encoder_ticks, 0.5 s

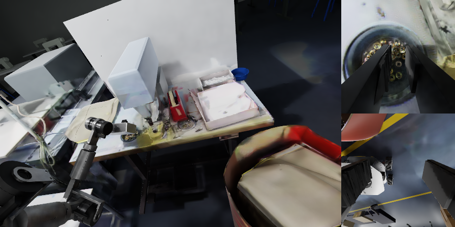R joints 147 -62 -57 -105 21 149 -1, 501 -442 17, -21 2 -98, 0 -100 -2, 72. L joints 40 66 -115 -97 -8 85 -18, 720 640 14, 55 17 -82, 28 -96 -1, 19. Base. Head 30 44. Camera 329 20 590, 61 49 -62, 42 -86 -28
3716,1344,1400,851,2286,3739,2042,72,2505,2798,743,944,1957,3020,1841,19,0,0,2048,2389,2548

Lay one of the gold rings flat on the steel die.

3716,1344,1400,851,2286,3739,2042,72,2516,2808,731,951,1957,2999,1849,17,0,0,2048,2388,2548
